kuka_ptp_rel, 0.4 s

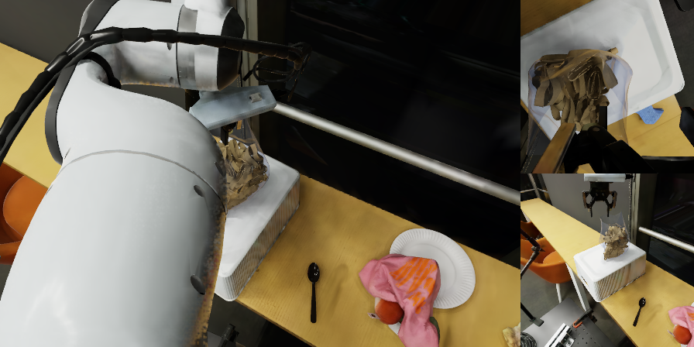R joints 17 18 7 -83 4 98 -33, 583 276 402, -10 8 -99, -82 56 13, 71. Camera 231 -3 918, 53 24 -81, 41 -91 -1

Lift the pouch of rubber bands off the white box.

PTP_REL {A1 0.51, A2 2.65, A3 -0.08, A4 3.29, A5 -0.29, A6 -0.63, A7 0.38}
GRIP(70.6)
